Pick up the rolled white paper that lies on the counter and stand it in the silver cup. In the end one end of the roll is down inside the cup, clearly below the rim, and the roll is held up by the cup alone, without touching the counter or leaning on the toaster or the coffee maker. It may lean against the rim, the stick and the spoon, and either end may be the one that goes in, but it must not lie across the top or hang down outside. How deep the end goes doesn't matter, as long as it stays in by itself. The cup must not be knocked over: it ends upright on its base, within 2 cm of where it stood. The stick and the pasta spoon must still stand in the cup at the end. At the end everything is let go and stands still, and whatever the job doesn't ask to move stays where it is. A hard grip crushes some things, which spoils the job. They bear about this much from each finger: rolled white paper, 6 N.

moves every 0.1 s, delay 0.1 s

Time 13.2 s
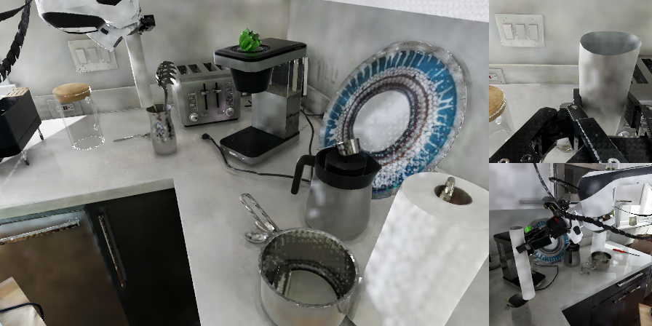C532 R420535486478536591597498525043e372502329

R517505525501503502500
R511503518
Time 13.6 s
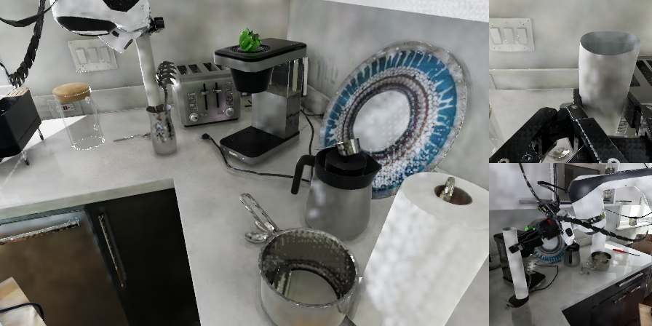C532 R424536492479535591597499523043e376503334

R503503509
R503504507
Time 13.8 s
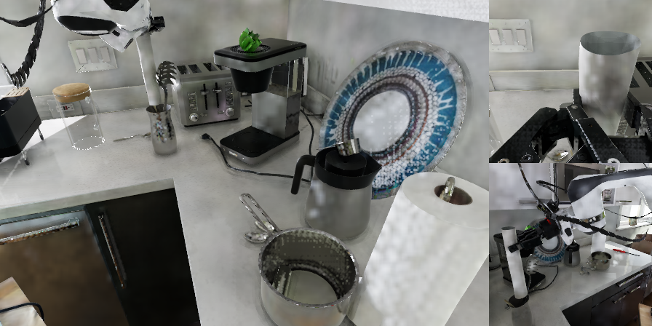C532 R424535492480534592597499522043e377503334

R503503505
R502502503
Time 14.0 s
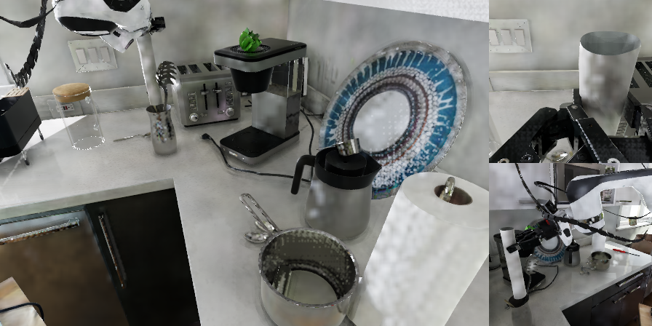C532 R424536493480534592598499522043e377504335

hold
hold
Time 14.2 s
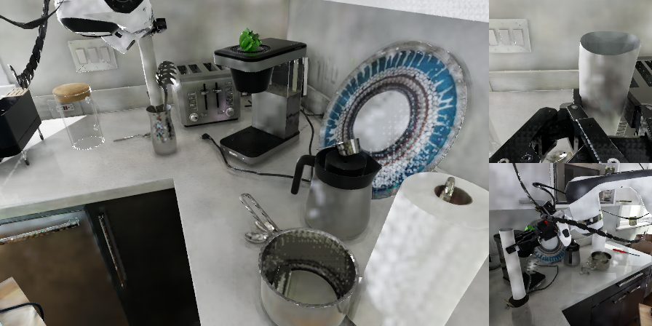C532 R425537494480534592598499522043e378504336

hold
R499499498
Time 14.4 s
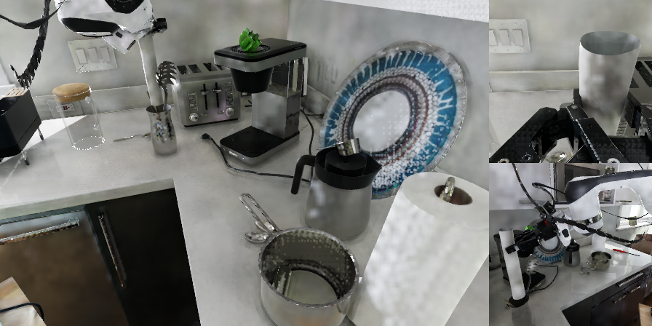C532 R425536494480534592598499522043e378504336

hold
hold
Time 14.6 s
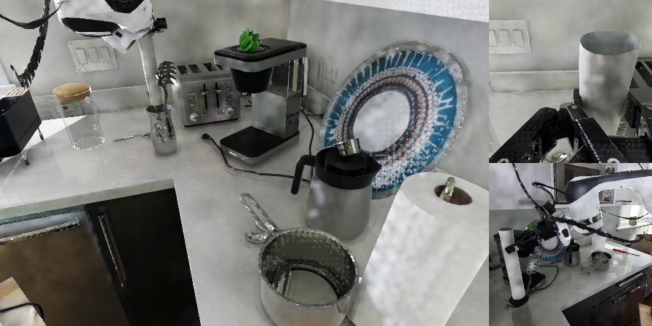C532 R425536494480534592598500521043e378504336

hold
hold
